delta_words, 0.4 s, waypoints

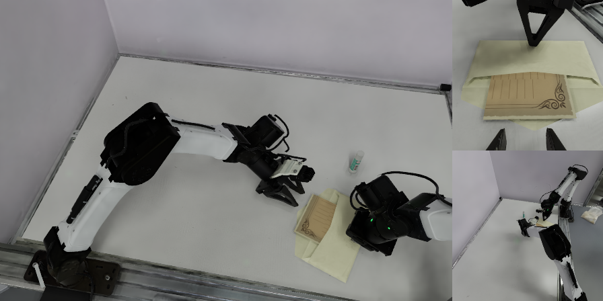R 308 843 361, -15 96 23, -84 -25 49, 0. L 171 812 457, 72 55 -42, -51 1 -86, 37. Camera 863, 0 80 59, 100 0 0

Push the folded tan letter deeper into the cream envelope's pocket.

R right 2 down 4 near 1 L left 2 down 6 near 1 tipnear 2 ccw 1 tipleft 2 open 1
